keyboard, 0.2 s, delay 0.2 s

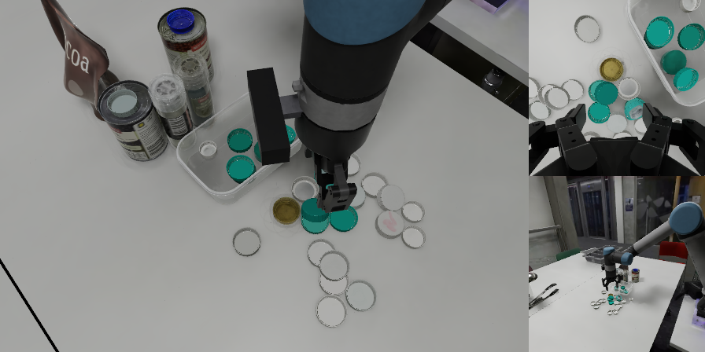R 67 444 229, 1 100 1, -16 0 99, 64. Camera 547, -1 89 46, 100 1 0

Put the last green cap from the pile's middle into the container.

> a3 w2 e1
